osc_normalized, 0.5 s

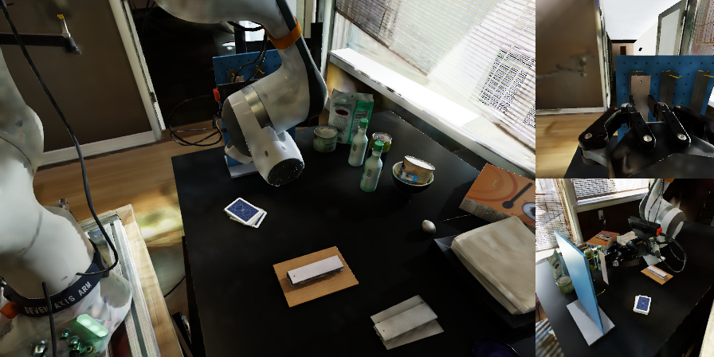R 460 262 296, 23 97 -1, 97 -23 2, 30. Camera 160 -400 626, 37 66 -65, 86 -51 -2

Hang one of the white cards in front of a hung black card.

[0.000, 0.002, -0.001, -0.003, 0.003, 0.003, 0.99]
